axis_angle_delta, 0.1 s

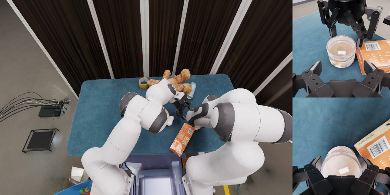R 347 -322 63, 0 0 -100, -30 95 0, 76. L 418 -254 79, -52 -62 -59, -76 65 0, 85. Camera -114 39 1102, 56 1 -83, -2 -100 -3

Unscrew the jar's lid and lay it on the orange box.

right position: 0.0 0.0 0.0; rotation: 0.03 0.97 0.25 0.1; gripper: 3.6
left position: 0.0 0.0 0.0; gripper: 8.5
